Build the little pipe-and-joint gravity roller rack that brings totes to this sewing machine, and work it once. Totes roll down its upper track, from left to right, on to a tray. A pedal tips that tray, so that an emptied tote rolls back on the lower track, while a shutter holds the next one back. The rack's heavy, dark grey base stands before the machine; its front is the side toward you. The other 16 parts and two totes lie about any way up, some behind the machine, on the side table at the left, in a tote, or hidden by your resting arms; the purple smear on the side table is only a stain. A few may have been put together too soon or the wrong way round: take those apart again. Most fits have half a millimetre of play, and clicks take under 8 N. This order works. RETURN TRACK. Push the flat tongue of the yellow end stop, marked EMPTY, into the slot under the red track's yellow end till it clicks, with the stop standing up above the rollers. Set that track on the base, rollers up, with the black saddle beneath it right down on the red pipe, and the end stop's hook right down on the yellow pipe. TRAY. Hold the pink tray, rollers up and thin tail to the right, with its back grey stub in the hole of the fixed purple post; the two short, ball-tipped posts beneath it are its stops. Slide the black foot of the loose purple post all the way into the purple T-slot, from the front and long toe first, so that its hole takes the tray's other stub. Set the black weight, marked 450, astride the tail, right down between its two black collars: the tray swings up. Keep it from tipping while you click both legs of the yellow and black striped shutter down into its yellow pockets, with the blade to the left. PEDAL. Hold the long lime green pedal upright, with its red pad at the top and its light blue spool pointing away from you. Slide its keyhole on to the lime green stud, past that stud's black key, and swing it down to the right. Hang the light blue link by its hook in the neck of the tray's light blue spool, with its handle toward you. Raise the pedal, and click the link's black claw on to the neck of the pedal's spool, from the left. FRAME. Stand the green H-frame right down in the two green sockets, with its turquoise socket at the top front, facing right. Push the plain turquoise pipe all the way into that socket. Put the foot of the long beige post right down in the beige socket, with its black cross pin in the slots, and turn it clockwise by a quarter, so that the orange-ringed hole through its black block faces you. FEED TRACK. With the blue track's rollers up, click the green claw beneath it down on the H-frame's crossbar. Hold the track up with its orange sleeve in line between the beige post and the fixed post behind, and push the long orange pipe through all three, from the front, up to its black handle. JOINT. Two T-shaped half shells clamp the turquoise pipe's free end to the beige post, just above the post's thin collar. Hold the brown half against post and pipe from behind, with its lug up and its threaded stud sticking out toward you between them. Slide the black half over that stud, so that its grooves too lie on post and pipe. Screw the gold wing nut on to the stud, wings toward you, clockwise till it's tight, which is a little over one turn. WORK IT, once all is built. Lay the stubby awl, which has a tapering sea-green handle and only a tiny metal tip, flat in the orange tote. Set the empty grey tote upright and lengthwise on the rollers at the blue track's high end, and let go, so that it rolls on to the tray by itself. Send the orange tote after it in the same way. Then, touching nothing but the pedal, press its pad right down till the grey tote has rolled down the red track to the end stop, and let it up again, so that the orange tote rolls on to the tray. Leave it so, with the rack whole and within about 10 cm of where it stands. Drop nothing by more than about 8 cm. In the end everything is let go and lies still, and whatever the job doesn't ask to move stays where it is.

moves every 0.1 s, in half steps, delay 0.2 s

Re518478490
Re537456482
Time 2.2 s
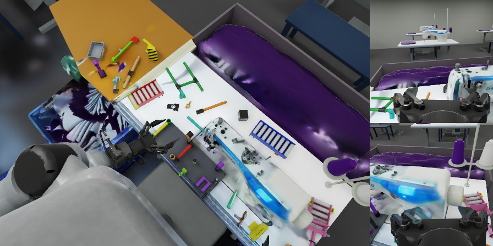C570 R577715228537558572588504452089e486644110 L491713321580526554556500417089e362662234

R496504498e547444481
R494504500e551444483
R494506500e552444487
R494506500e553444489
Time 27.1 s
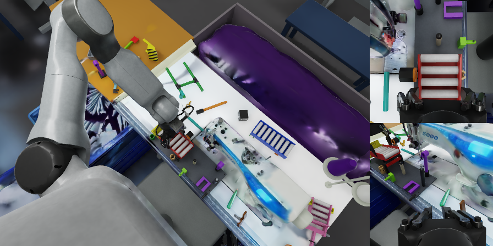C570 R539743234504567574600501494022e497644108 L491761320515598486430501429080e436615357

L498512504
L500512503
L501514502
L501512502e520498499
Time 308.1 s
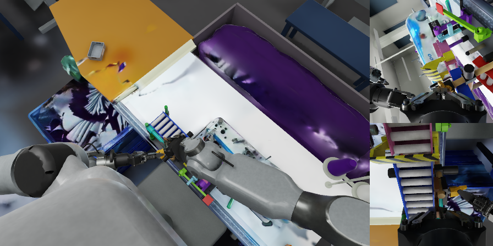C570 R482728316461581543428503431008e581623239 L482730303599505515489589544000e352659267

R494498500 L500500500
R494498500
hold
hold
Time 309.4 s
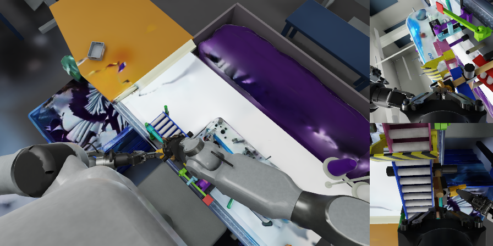C570 R481727316460581543428502430008e581623239 L481730303599505516488589544000e351658267

R504502499 L500500500
R504502499 L508504493
L509504492
L506508495
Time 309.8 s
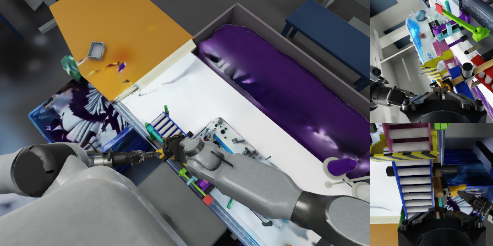C570 R481727316460581543428502430008e581623239 L480730303599506515488589544000e351658267

L503512495
L503514495
L502518496
R496498501 L499522496
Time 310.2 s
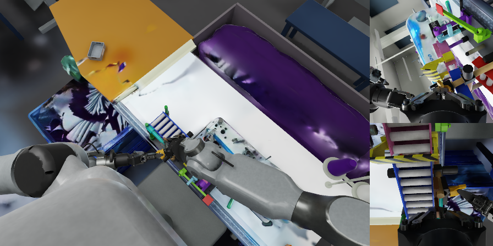C570 R482728316461581543428502430008e581623239 L482731302599505515489589544000e352660267

R494498500 L498524494
R494498500 L500500500500500500500
R496498501 L500500500
R497498500
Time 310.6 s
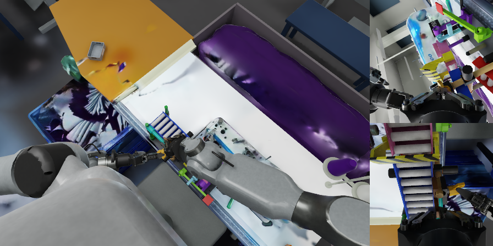C570 R482727316461581543428502430008e581623239 L482731303599503515490589545000e353661267

hold
hold
hold
L494500500
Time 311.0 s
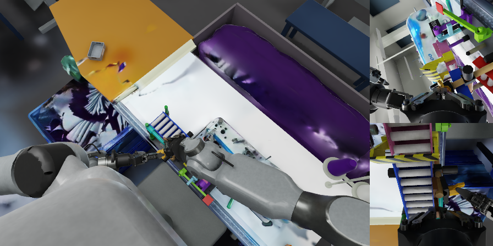C570 R482727316461581543428502430008e581623239 L482731303599503515490589545000e352660267

L490496501498500504500
L487494500
L487494500498500504500
R504504499 L496500498
R504504499 L506504495
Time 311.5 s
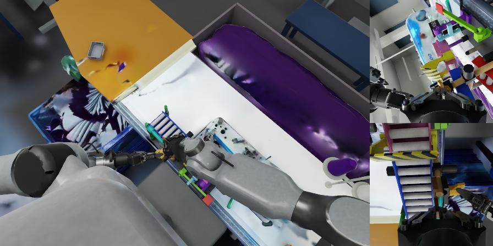C570 R481727316460581543428502430008e581623239 L480730303599506515488589544000e351659267

R504504499 L508506493
R503504500 L505510496
L503512497
L503512497
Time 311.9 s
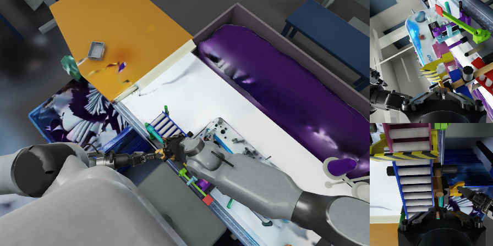C570 R481727316460581543428502430008e581623239 L481731302599506515488589544000e352659267

L500514500
L498518501
L496518501
R496498498 L493522504
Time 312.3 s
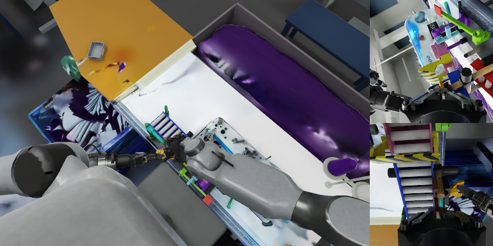C570 R482728316461581543428503431008e581623239 L482732302599505515489589544000e352661267

R496498498 L490526506
R496498498 L490526506
R496498498 L500500500500500500500
R497498497 L500500500
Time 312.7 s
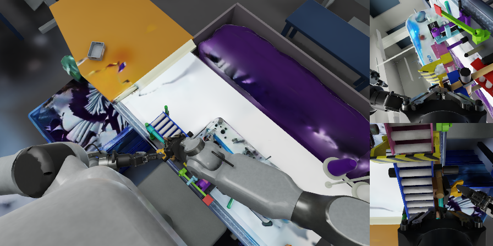C570 R482727316461581543428503431008e581623239 L483733302599503514491589545000e353662267

R497498497
L498504501
L498504501
L494500502
L491494502498498504500
L491492505
R504502502 L492488507498498504500
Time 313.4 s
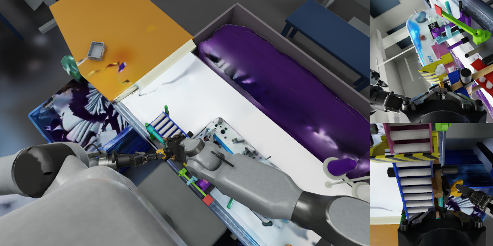C570 R481727316460581543428502430008e581623239 L482732302599505514490589544000e353662267

R504504502 L497498505
R504504502 L501506504
R504502502 L501510502
L500514503
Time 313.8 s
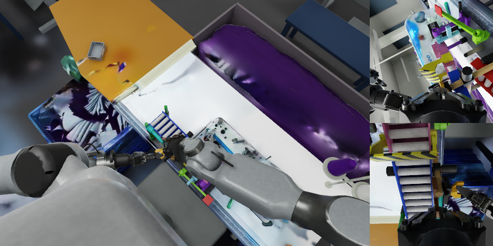C570 R481727316460581543428502430008e581623239 L482732302599506515488589544000e352660267

L498518504
L497518505
L492520507
L489524509
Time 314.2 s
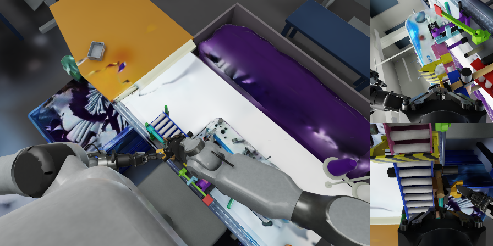C570 R482727316461581543428502431008e581623239 L482733302599505514489589544000e353661267

L488526510
L485528513
L482528516498496504500
L500500500500500500500
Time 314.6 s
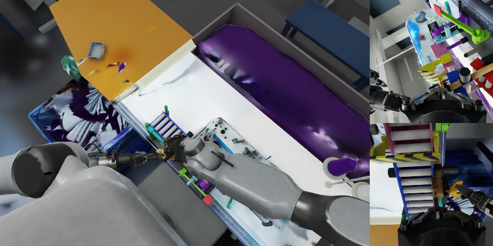C570 R482727316461581543428502431008e581623239 L482733303599503514491589544000e353663267

L500500500
hold
L497504503
L497504503
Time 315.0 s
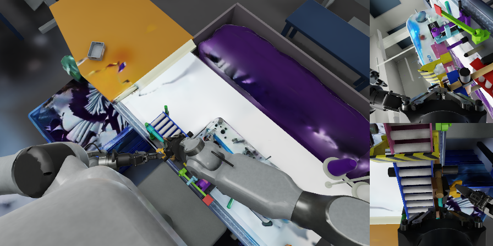C570 R482727316461581543428503430009e581623239 L482733303599503514491589544000e353663267

L493500498
L490496495
L489494493
R505502503 L491494492
R505502503 L493496495
